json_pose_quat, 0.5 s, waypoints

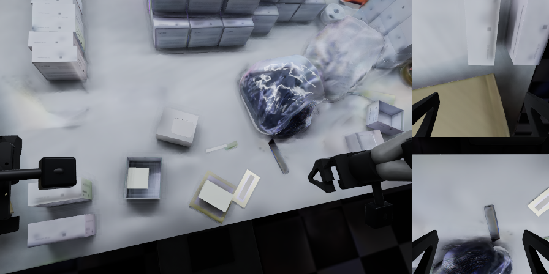R 301 -179 139, -1 1 -100, 0 100 1, 89. L 372 439 174, 0 14 -99, -100 0 0, 88. Camera 295 210 608, 27 -24 -93, -18 -96 19
{"right": {"position": [0.301, -0.179, 0.139], "rotation": [0.005, 0.001, -1.000, -0.007], "gripper": 0.089}, "left": {"position": [0.372, 0.439, 0.174], "rotation": [0.049, -0.704, 0.706, 0.049], "gripper": 0.088}}

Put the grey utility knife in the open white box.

{"right": {"position": [0.325, -0.177, 0.110]}, "left": {"rotation": [0.046, -0.704, 0.707, 0.051], "gripper": 0.090}}
